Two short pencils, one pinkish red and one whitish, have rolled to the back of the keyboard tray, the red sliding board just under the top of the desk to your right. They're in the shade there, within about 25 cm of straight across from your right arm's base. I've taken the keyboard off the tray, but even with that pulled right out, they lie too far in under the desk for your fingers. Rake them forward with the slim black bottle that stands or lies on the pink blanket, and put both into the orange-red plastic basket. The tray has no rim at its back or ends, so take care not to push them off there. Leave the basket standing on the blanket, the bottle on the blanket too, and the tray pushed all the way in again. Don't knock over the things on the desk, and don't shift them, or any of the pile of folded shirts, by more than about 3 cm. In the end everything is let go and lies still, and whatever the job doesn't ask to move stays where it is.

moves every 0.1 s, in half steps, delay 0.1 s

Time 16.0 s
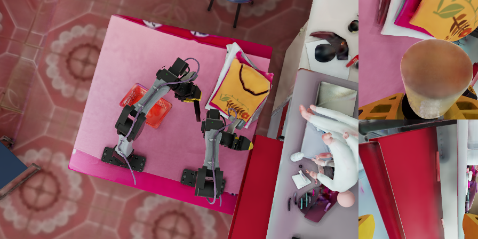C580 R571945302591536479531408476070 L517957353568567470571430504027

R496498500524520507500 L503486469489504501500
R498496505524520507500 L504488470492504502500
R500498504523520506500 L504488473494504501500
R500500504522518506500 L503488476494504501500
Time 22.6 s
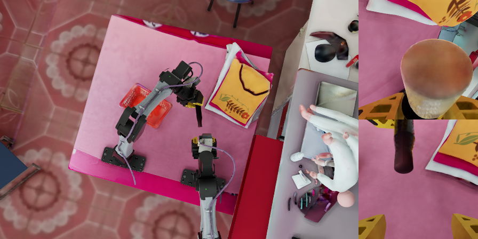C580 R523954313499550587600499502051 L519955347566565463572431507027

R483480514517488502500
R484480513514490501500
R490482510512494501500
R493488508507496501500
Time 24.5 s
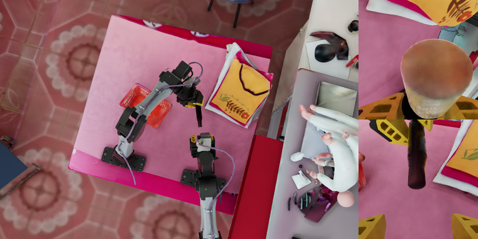C580 R520950315493541591600499508051 L519955347566565463572431507027

R498470567517504502500
R496482568513504502500
R497486558510504501500
R499492544505504502500
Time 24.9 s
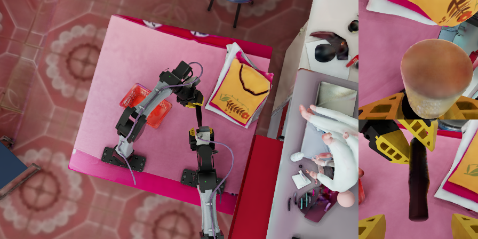C580 R519949323492539592600499509051 L519955347566565463572431507027

R500496534504504503500
R501506527501504502500
R502510521498504501500
R502514517496504502500
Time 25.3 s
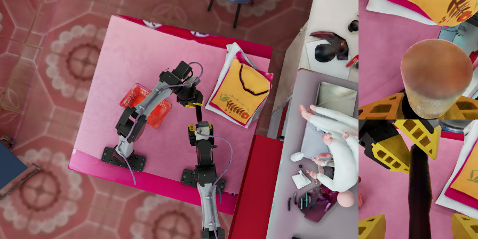C580 R518950327492539592600499509051 L519955347566565463572431507027

R501508515
R501512511496504502500
R503514510494504501500
R502516508494504501500
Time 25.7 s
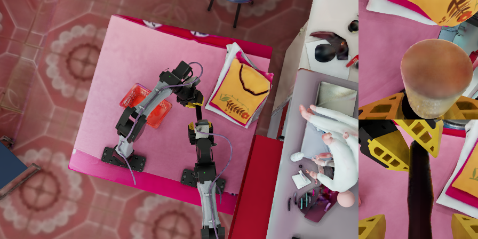C580 R518951329492541591600499509051 L519955347566565463572431507027

R502512508
R503506505
R503504505
R503504505
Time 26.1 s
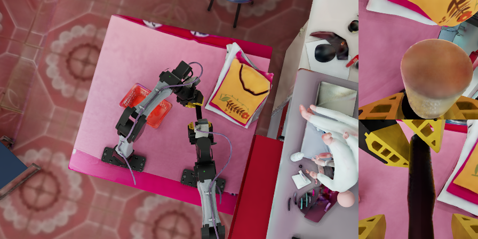C580 R518953329492543590600499509051 L519955347566565463572431507027

R503504505
R503504505
R505502504
R504500503
hold
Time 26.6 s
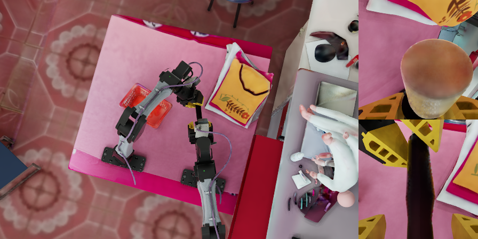C580 R518953330493543590600499508051 L519955347566565463572431507027

hold
R501500502500500500460
R500500500500500500460
R500500500500500500469
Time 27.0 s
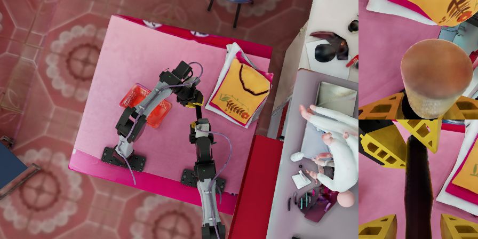C580 R519953330494543590600500507027 L519955347566565463572431507027

R500502500500498500478
R500502500500498500478
R497500499500498500478
R496500500
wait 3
L500500500500500500528
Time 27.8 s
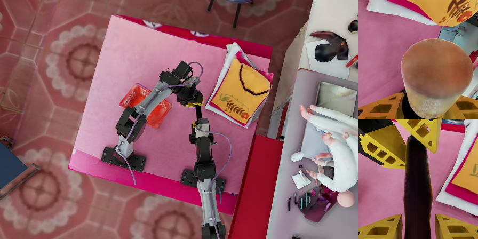C580 R519953330494543590600500507023 L519955347566565463572431507027

L499500498500500500528
L485496492497504504517
R500494500 L471492484492506507500
R500492500 L448476492493508508500
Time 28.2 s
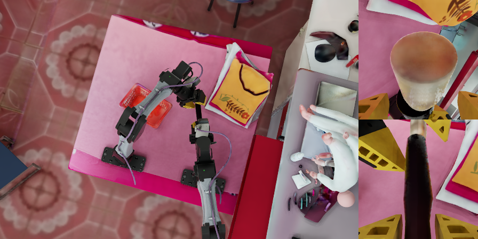C580 R519954330494544590600499507023 L519955346566566463572431506054

R498492501 L431460503494506510500
R500492500 L439458513498504508500
R500494500 L432462525504496512500
R502494499 L425472529509492518500
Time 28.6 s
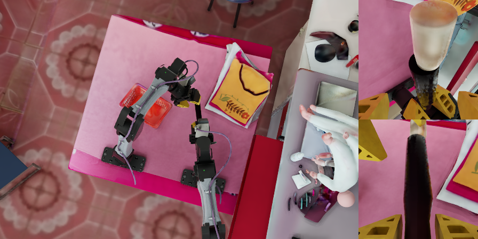C580 R518954330494544590600500507023 L512951347563566460574433506054

R502496499500500500490 L415472541516488521500
R510502493497504499490 L402468542522486524500
R517506489493508499490 L395466534525484525500
R523510483490510499490 L392470522524484528500
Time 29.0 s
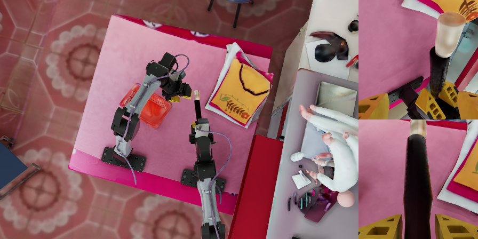C580 R518954330494544589600500507023 L501947353561572467577437507054

R519512485490510499490 L415480514520488525500
R532504478491514500490 L412490509517488527500
R543498475491520500490 L404498507513486529500
R556496470491526500490 L387500506515482533500
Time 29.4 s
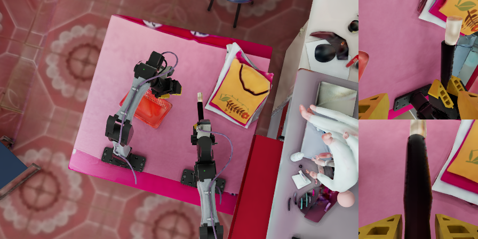C580 R522957328498549587600500502023 L490942356558579480581442506054

R539492475494520501490 L403500502512486527500
R539484472494520501490 L406496498513486529500
R544476467496524502490 L402498499513486529500
R556472461496532502490 L388498499515482533500
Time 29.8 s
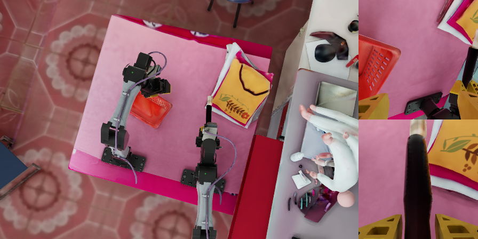C580 R530957324509551586599500490023 L478940357553585491585448508054

R541476467498524501490 L406500498511486528500
R539478463498524501490 L407496496512486530500
R543478461496526502490 L404498495512484530500
R550474455498532501490 L388496495514480534500
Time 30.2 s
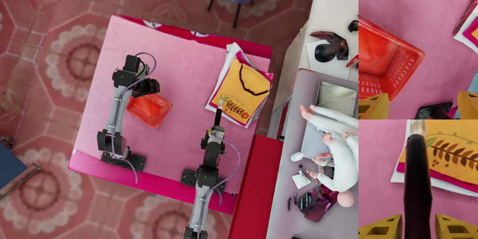C580 R537954320521551583597500475023 L466938358545589502588455511054

R534474466498522501490 L410498494511486528500
R528476464500522500490 L409496492512486530500
R530476459499524498490 L405498492512484530500
R540470451501530497490 L389496492514480534500
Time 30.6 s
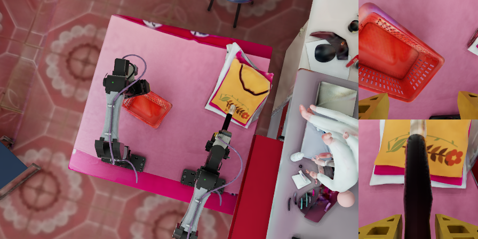C580 R544952315533551579592501461023 L454936358537592513591461515054

R543468449501534497490 L382490491517478536500
R541470450501532497490 L383486490515478537500
R534474454501530497490 L386488491515478537500
R532476453501530497490 L386488491515478537500
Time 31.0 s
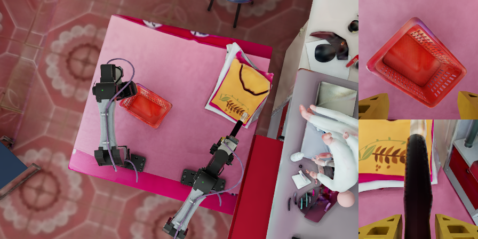C580 R552948308548550572583501444023 L439933357525594525592470523054

R528476455501528497490 L385488489514478538500
R532476453501530497490 L387484493516478539500
R532480451500532496490 L387480497517478541500
R530484450501532497490 L384476496519476540500
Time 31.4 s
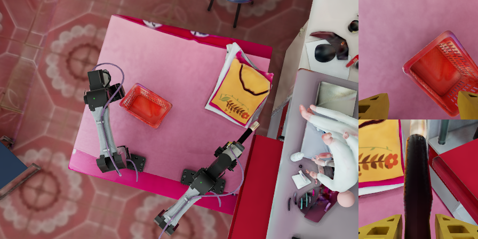C580 R559947301561550562571500430023 L426930355511594533593479531054

R524486455501528497490 L394476498518478538500
R519486463499524498490 L393474496516478539500
R510488472499516498490 L400474495515478537500
R507488476499514498490 L401474497515478535500
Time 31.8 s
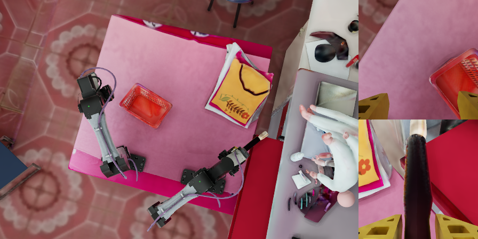C580 R564946295569549552560500420023 L413927353496591541591487539054

R507488476499514498490 L414476496513480532500
R502488483499508498490 L425478495508482527500
R501488486499506498490 L433480493507482526500
R499488489 L439482492505482522500
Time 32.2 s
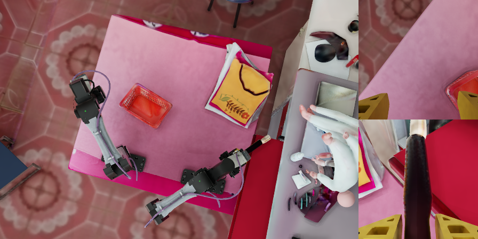C580 R565947293572550548555500416023 L404925351485588545589492545054

R496488493 L443482492507482521500
R494488494 L448484492506484520500
R496488493499502498490 L450484491506484520500
R495490496 L456486494503486519500
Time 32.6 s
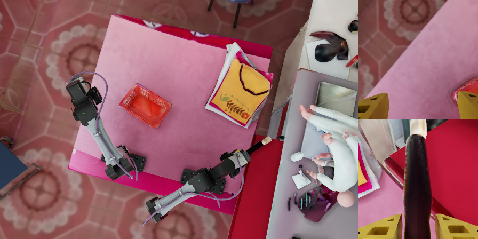C580 R566946292573550547554500416023 L401924350481587546587494549054

R496494497 L456488494502486517500
L454488491502484517500
R502500495 L456488490504484516500
R503498496 L460488494503488514500
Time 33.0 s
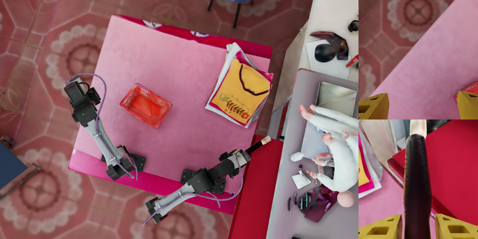C580 R565945292573550547555500416023 L399923349478586545586495551054

R503498496 L466488496501490515500
R503498496 L468488499501490515500
R503498496 L468488499503490514500
L468488499503490514500
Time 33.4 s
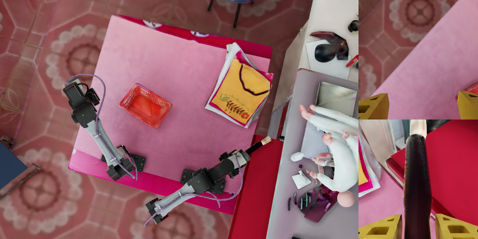C580 R565945292573549547554499416023 L398923348477586545585495552054

L472490499502492512500
L481492499500494509500
L488494499501496506500
L495496498
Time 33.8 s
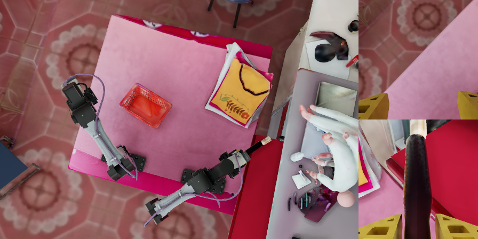C580 R565945291573549547554499416023 L394922348472585545584499555054

hold
hold
hold
hold
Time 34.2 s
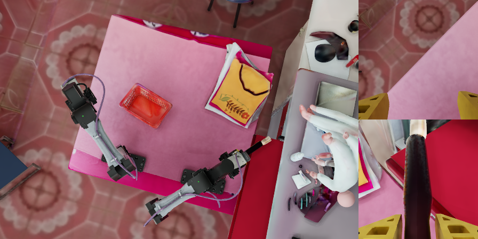C580 R565945291573549547554500416023 L394921348470584545583500555054

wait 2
R505498497500504500490
R510498493502508499490
R523496479503522496490
R537496467503534494490
R548498454504544491490
R557500446505552488490
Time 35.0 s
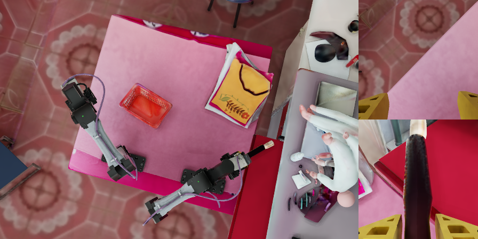C580 R567944288578548540545500411023 L394921348470584545583500555054

R560506443505554488490
R559514445503552489490
R558506453504544486490
R561492458505542479490
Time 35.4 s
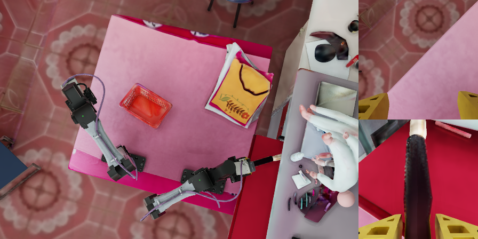C580 R574944280587544521523501403023 L394922348470584545583500555054

R555478475506530474490
R550466487506522469490
R551458493508520468490
R552452499511518467490
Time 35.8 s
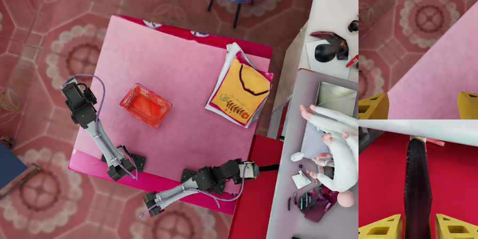C580 R580944276592539509510500400023 L394922348470584545583500555054

R558452503511518469490
R562452505512518471490
R565456506509518475490
R566460508510518476490
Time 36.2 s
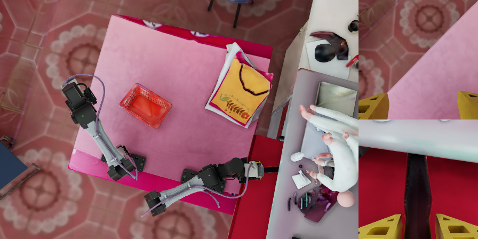C580 R586943276593536502502500400023 L394922348470584545583500555054

R563466507509516479490
R559472509507514483490
R552480508506512486490
R549488507503512489490
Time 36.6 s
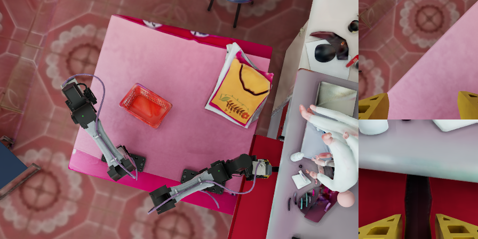C580 R594944277594535496496501400023 L394922348470584545583500555054

R539506509500508500490
R532522508499506510490
R517536507497502524490
R506546506496500534490
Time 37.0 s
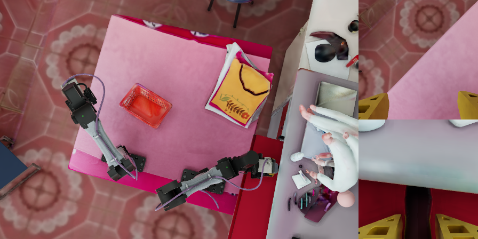C580 R600948278592540493493499400023 L394922348470584545583500555054

R493550504497500545490
R481560503497498554490
R476558502498496556490
R472560499498496556490
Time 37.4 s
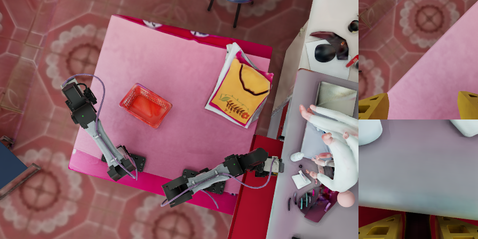C580 R603946279587549491490499401023 L394922348470584545583500555054

R465562498497494554490
R461562499494490551490
R448560496493486549490
R436560496491482550490
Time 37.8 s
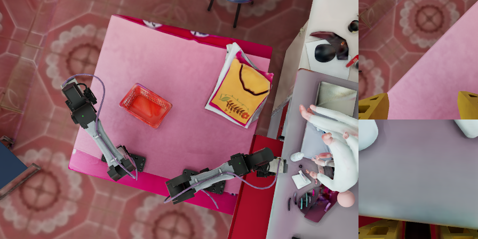C580 R603946279580560493490502401023 L394922348470584545583500555054

R425554495491480550490
R418550495490478549490
R412544493491476543490
R410542494492476541490
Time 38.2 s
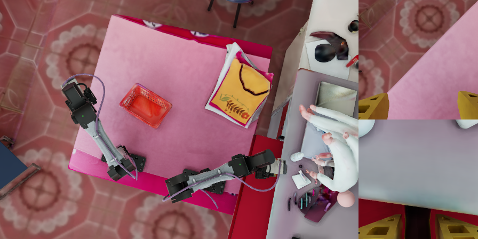C580 R598945277574567495493501400023 L394922348470584545583500555054

R410542494492476536490
R411542496491474534490
R410542494492474532490
R409544495492472532490
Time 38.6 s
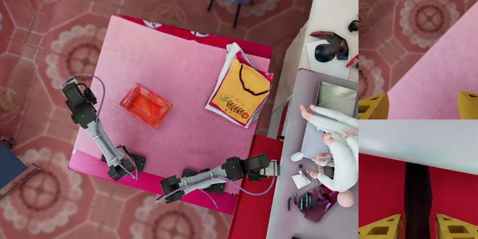C580 R590944276570572500500500400023 L394922348470584545583500555054

R410544497494472531490
R410546498493472529490
R410546498493472529490
R410548497493472529490
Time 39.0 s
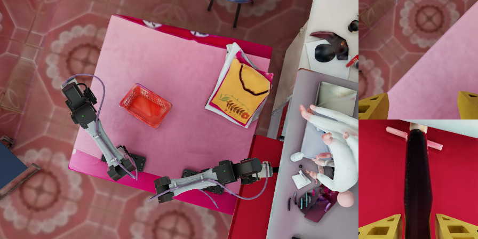C580 R581944275567574505508500400023 L394922348470584545583500555054

R410548494494478531490
R409550492494482531490
R408548493496486530490
R407546491496488527490
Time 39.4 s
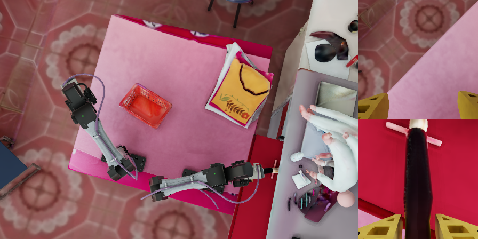C580 R571944273565575508512499401023 L394922348470584545583500555054

R408546493496488527490
R408548493495490525490
R409550495496488522490
R406552494496488522490
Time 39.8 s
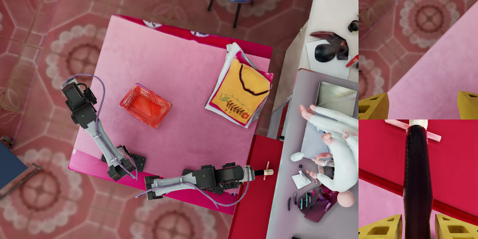C580 R562944271565576508513499401023 L394922348470584545583500555054

R414552496497490520490
R420552500498488517490
R438546506499486514490
R454540504499488512490
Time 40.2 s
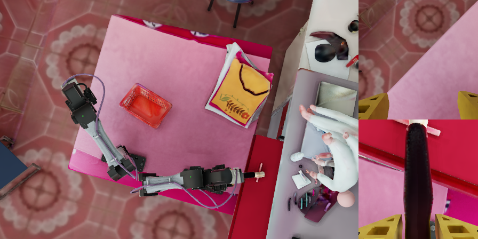C580 R553946269567574507512499401023 L394922348470584545583500555054

R480528506501490506490
R501516506502496499490
R520504503502502492490
R534494504501502486490
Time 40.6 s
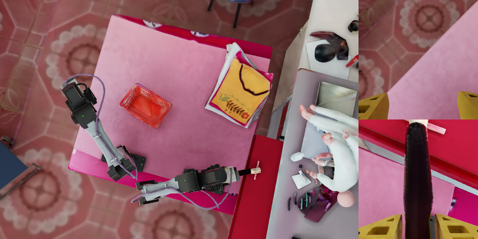C580 R550946270568572512517500401023 L394922348470584545583500555054

R547488511501494490490
R551490514499492498490
R548494513497494504490
R546498514497494511490
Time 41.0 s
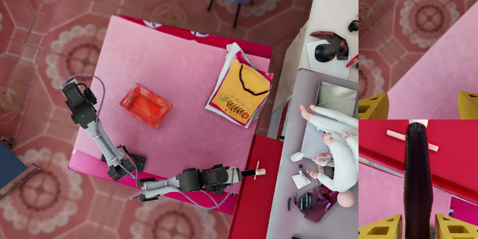C580 R554943270572569511515500401023 L394922348470584545583500555054

R539496513498492508490
R534494513498492508490
R532494512499492507490
R527496513498492508490
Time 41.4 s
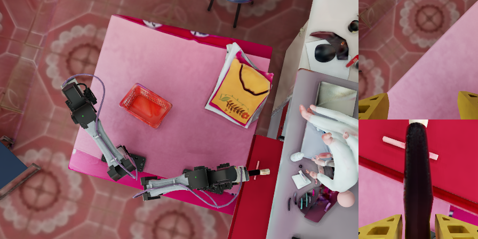C580 R559943270567574509514500401023 L394922348470584545583500555054

R527500513498492508490
R525502514497490511490
R520502512498492508490
R513502511500492504490
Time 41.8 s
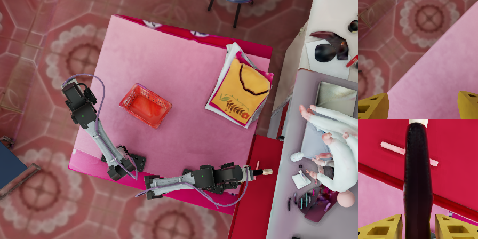C580 R562943271563577508513500401023 L394922348470584545583500555054

R508502511500492500490
R506502511500492500490
R506502511500492500490
R507502508500492500490
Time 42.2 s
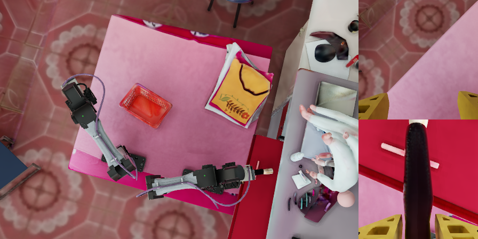C580 R563943271562578509514500401023 L394922348470584545583500555054

R507502508500492500490
R504504507498494501490
R503506505
R501506502
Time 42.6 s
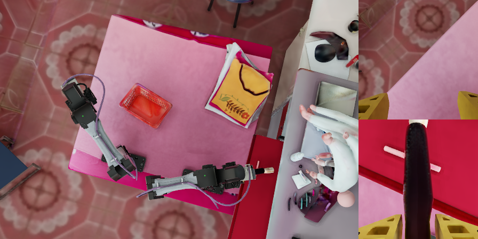C580 R563942272563577510516499401023 L394922348470584545583500555054

R500506500
R498506501
R499506498
R499506498
R499504498
R498506501
R499506498
R499504498
R499504498
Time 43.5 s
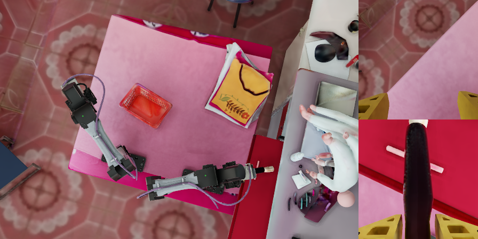C580 R563942272563577510517499402023 L394922348470584545583500555054

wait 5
R502500499502502499490
R505498497
R516496487502510492490
R527494479502516487490
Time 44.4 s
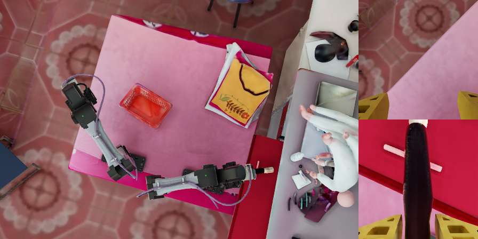C580 R564943271562578509515499401023 L394922348470584545583500555054

R532498462502526483490
R536498449501534481490
R533498439500538479490
R530494438498536476490
